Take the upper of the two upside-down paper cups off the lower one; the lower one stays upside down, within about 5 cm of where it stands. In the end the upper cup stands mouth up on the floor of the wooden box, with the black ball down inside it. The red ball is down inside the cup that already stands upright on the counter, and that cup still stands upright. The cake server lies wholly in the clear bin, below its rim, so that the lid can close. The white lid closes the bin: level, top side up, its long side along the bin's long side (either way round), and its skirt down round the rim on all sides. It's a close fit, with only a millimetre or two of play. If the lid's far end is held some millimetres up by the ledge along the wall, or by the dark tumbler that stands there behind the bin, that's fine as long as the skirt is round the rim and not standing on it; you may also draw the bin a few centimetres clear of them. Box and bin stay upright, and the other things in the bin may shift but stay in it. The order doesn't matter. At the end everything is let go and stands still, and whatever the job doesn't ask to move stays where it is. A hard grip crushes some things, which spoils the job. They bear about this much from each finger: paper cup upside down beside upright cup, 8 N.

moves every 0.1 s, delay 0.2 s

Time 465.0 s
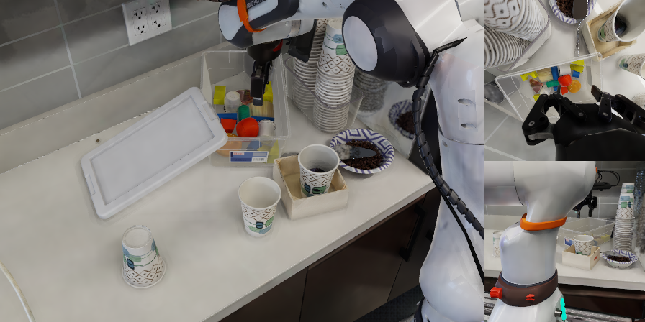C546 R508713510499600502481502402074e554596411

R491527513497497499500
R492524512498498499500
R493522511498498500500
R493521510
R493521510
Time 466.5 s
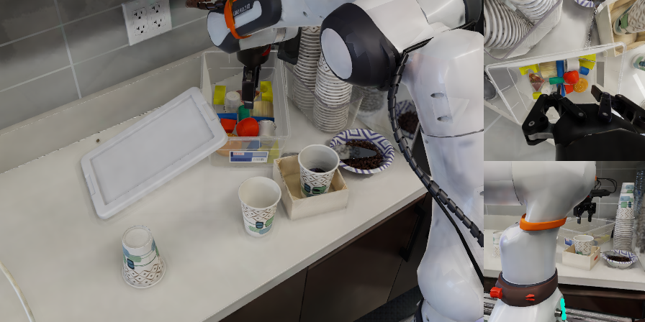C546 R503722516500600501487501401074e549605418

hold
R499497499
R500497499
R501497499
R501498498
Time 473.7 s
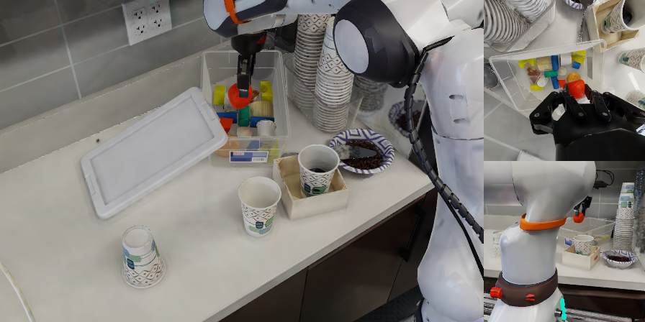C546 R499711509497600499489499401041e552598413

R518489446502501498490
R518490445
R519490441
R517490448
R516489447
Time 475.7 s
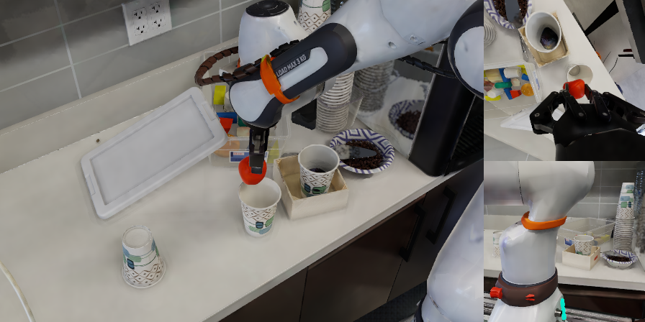C546 R506711453500600498490498401040e573580382

R510496482
R509495483
R508494485
R508494488
R508493490
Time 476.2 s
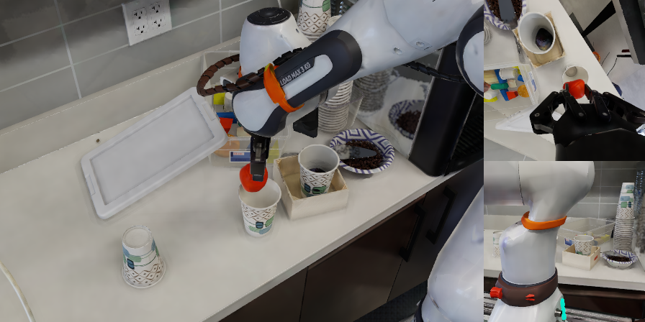C546 R506712450500600498490498401040e574579381

R508493491
R508493491
R508494491
R507494492
R505495495
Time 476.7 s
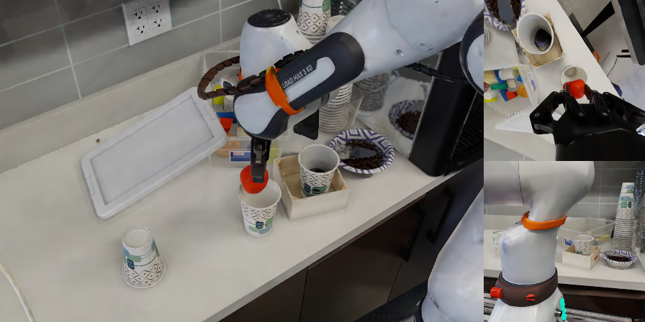C546 R507712449500600499490499401039e575579380

R504496498
R502498500
hold
R499502502
R499502502
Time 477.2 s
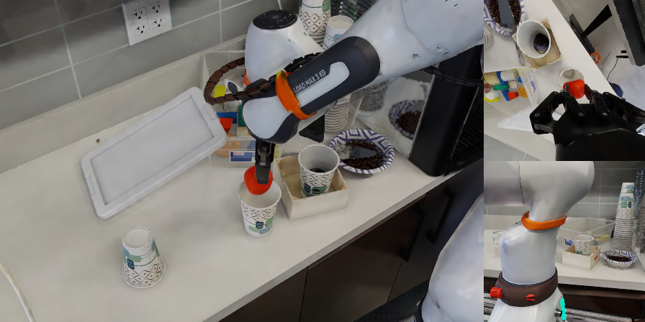C546 R508710446500600500489500401039e579578377

R498502502
R498502502
R498502502
R498502502
R499502502
R498502502
R498501502
R498500502
R499500502
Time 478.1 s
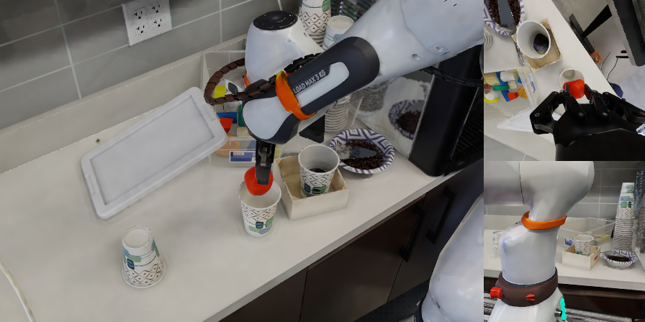C546 R509710446500600500489500401039e578578377

hold
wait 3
R499503500
R497507501
R497519501
R497529501
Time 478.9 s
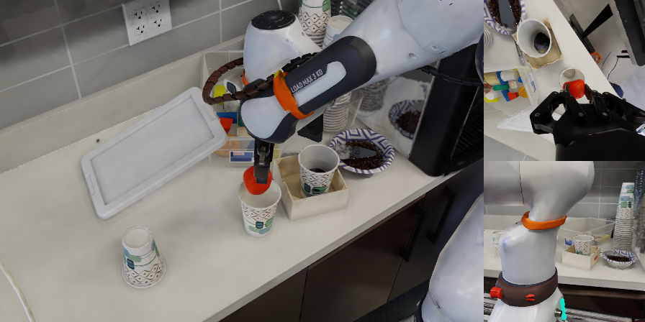C546 R508710447500600500489500401039e577579378

R498536500
R499538499
R500532498
R500526497
R500521497
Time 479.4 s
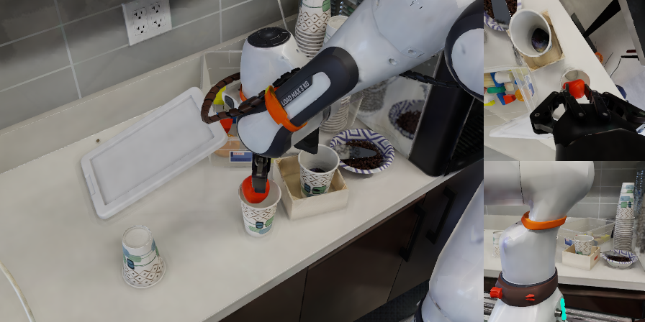C546 R507720448501600501489501401039e571580383

R500517496
R500515496
R500513496
R500510496
R500510496
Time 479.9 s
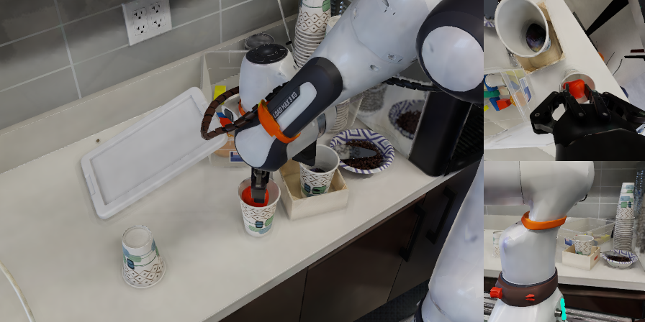C546 R507727448501600501489501401039e566582387

R500510496
R500510496
R500507496
R500505496
R500502496499499502514
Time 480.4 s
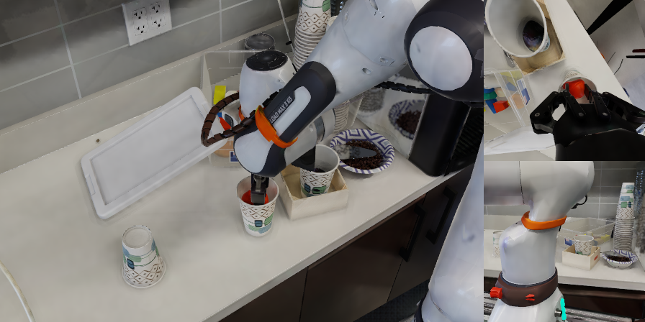C546 R507730448501600501489501401038e563583389

R500501496499499502510
R500500496499499502510
R500500496
R501500496
R501500496
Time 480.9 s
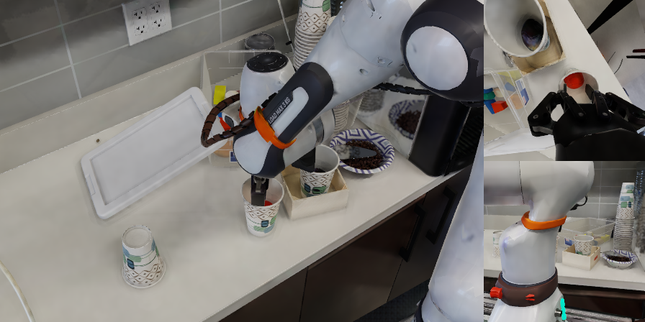C546 R507731448501600500489501401048e563583389

R501500496
R501499497
R500499498
R500498499
R500498500
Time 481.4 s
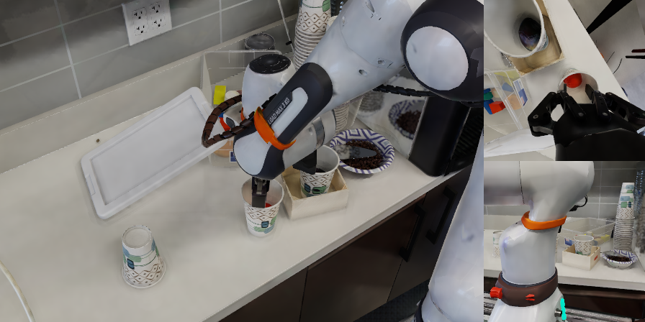C546 R507732448500600500490500401048e563583389

R500498500
R501498500
R501498500
hold
hold
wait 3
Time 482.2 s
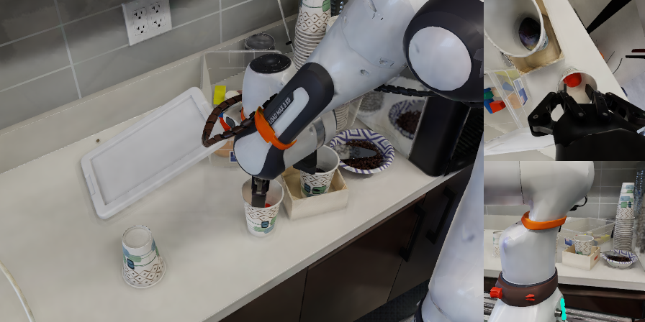C546 R507731447499600500490500401048e564583388

R501482500
R501464500
R505451506499501499474
R509443513499501498474
R518457526499503498477
R525474536498504497487
R529491542497504496500
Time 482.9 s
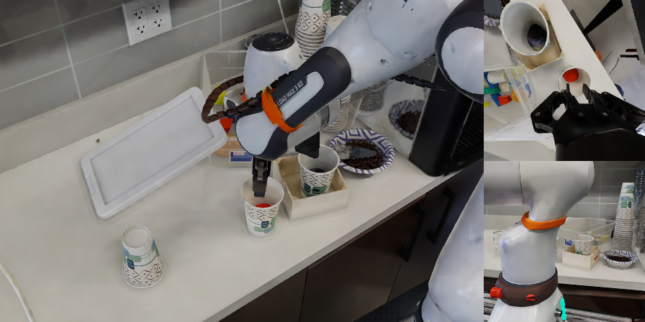C546 R507719448498600499490499401030e570580384

R530502545496504495500
R527506547496504495500
R525508548496504495500
R523510549496504496500
R522510549495504496500
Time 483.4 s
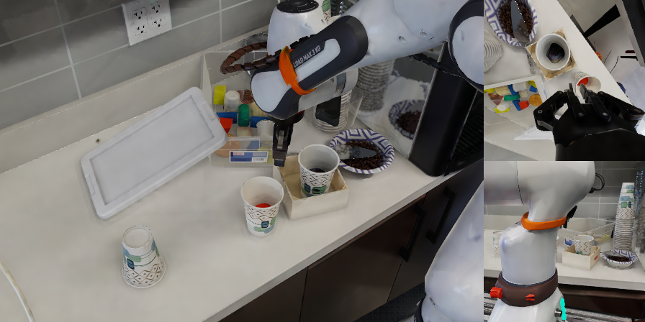C546 R518714461499600497483496401022e574580385

R522510549495504496500
R523509550495504496500
R523509551495504496500
R523510550495504496500
R523512550494504496500
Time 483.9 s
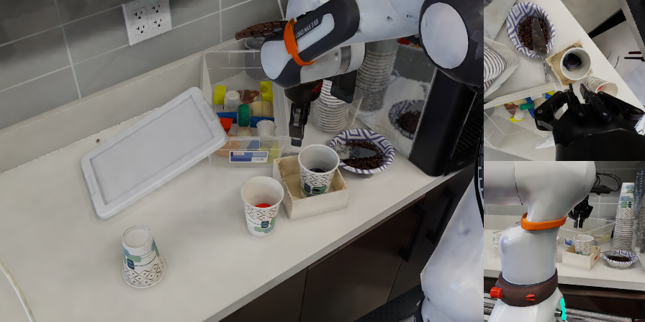C546 R528714476501600493478493403022e570582393

R523515550494504496500
R522517548495504496500
R517528539496503496500
R512536529496502496500
R507540520496501496500
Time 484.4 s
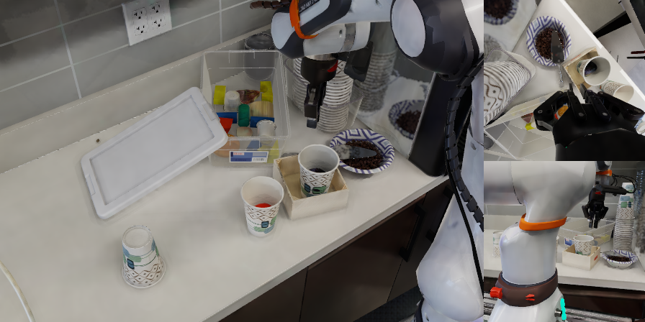C546 R537716491501599488472489405022e566587402

R503533515497500497500
R501529513499499497500
R499525511
R499523510
R498522509
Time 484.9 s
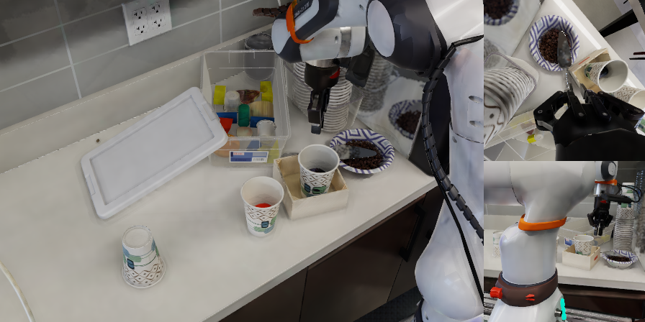C546 R540726495503599485470486406022e561592410

R498521509
R499520508
R499520508
R499519508
R499518508
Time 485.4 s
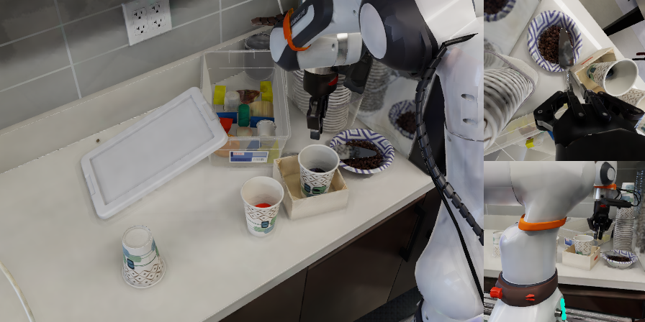C546 R540730495504599485470486405022e560594412

R499515508
R499512508
R499510508
R499509508
R499509507
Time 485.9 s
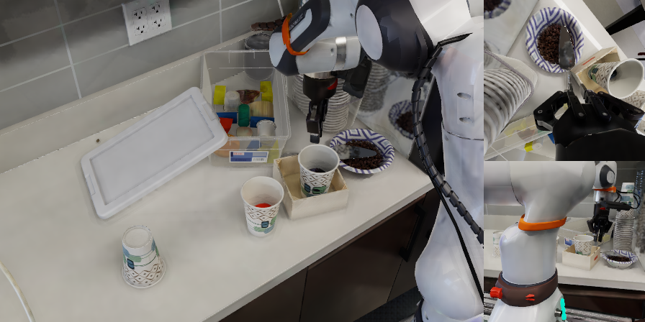C546 R540733495504599485470487405022e559596414

R499507506
R499505504
R499501502
hold
R500498499
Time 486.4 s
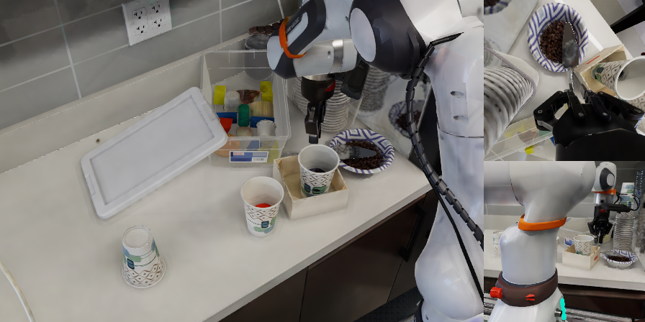C546 R540735497505599485471487405022e558597415

R501498498
R501498498
R501498498
R500498498
R500498497
R500498497
R500498497
R500498497
R500498497
R500498497
R500498497
R500499497
R500499498
hold
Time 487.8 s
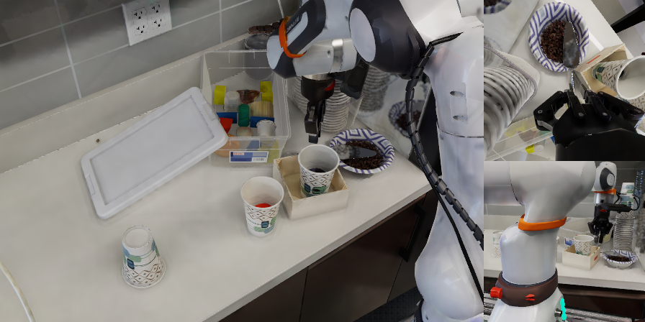C546 R540735498505599485471487405022e558597416

hold
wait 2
R500507501499501502500
R500514501498501503500
R501520502498501504500
R502526503499501503500
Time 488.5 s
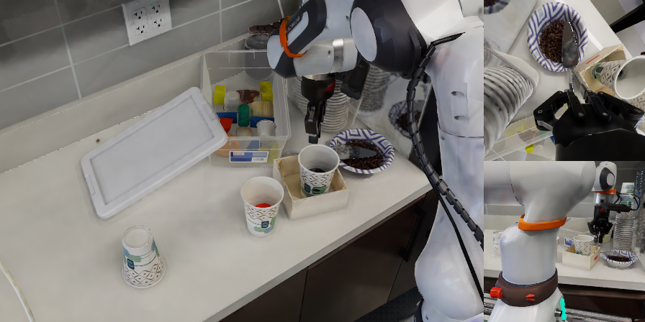C546 R540735497504599485470487405022e558597416

R502529504
R501529505
R500524505
R500521506
R500519506
